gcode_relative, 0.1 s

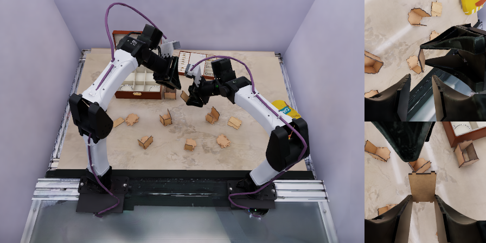R 316 -34 194, 19 81 -56, 96 -27 -7, 32. L 338 21 252, 12 -67 -73, -40 -71 59, 32. Camera -193 -7 960, 47 0 -88, 3 -100 2

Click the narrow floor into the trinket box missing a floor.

T1 G91 G1 X0.0 Y0.0 Z0.0 A0.0 B0.0 C0.0 S0.0
T2 G91 G1 X0.1 Y0.4 Z0.0 A0.0 B0.0 C0.0 S32.9
